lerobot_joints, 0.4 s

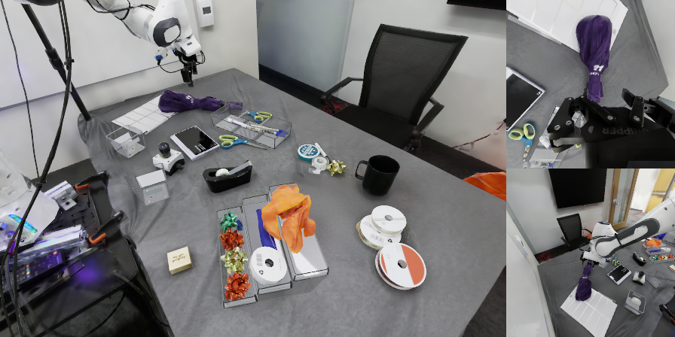R joints 22 43 5 -88 10 145 59, 681 362 152, 16 25 -96, 66 69 29, 81. Camera 262 -714 603, 41 62 -67, 81 -59 -5
{"j1.pos": 21.9, "j2.pos": 42.9, "j3.pos": 5.1, "j4.pos": -88.2, "j5.pos": 10.0, "j6.pos": 145.2, "j7.pos": 59.0, "grip.pos": 91}

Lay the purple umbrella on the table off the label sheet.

{"j1.pos": 20.7, "j2.pos": 46.1, "j3.pos": 6.8, "j4.pos": -87.0, "j5.pos": 12.2, "j6.pos": 144.9, "j7.pos": 58.5, "grip.pos": 91}
